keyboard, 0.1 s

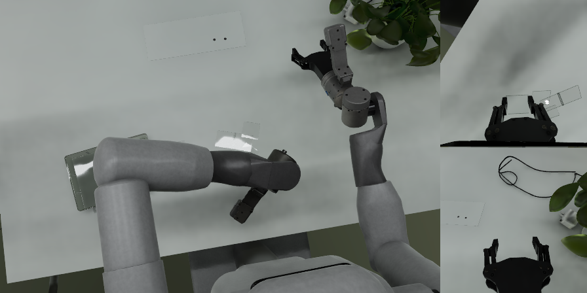R 240 1017 397, -25 58 77, 95 2 30, 72. L 118 1075 56, 0 100 0, -82 0 57, 44. Camera 1131, 0 99 13, 100 0 0

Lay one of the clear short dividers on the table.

L> s5 e6 x6
